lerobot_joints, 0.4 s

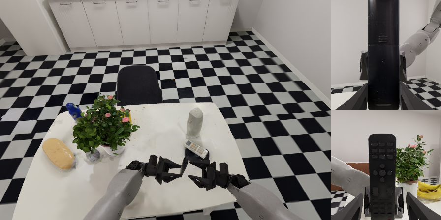R joints -1 -36 39 87 -49 36 58, 413 -46 207, 17 93 34, 98 -18 0, 54. L joints 6 20 -30 -71 43 -25 88, 419 1 176, -17 -93 34, -98 18 0, 38. Torso joints -190. Base. Camera 159 59 862, 66 0 -75, 0 -100 0
{"right_j1.pos": -1.1, "right_j2.pos": -36.4, "right_j3.pos": 39.1, "right_j4.pos": 86.7, "right_j5.pos": -49.1, "right_j6.pos": 35.8, "right_j7.pos": 57.7, "right_grip.pos": 60, "left_j1.pos": 6.5, "left_j2.pos": 20.0, "left_j3.pos": -30.4, "left_j4.pos": -70.6, "left_j5.pos": 43.4, "left_j6.pos": -24.9, "left_j7.pos": 88.0, "left_grip.pos": 42, "t1.pos": -189.6, "forward.pos": 0.0, "left.pos": 0.0, "turn_left.pos": 0.0}

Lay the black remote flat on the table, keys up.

{"right_j1.pos": -0.4, "right_j2.pos": -34.4, "right_j3.pos": 37.3, "right_j4.pos": 87.4, "right_j5.pos": -46.9, "right_j6.pos": 34.2, "right_j7.pos": 57.2, "right_grip.pos": 62, "left_j1.pos": 6.5, "left_j2.pos": 20.0, "left_j3.pos": -30.4, "left_j4.pos": -70.6, "left_j5.pos": 43.4, "left_j6.pos": -24.9, "left_j7.pos": 88.0, "left_grip.pos": 0, "t1.pos": -189.6, "forward.pos": 0.0, "left.pos": 0.0, "turn_left.pos": 0.0}
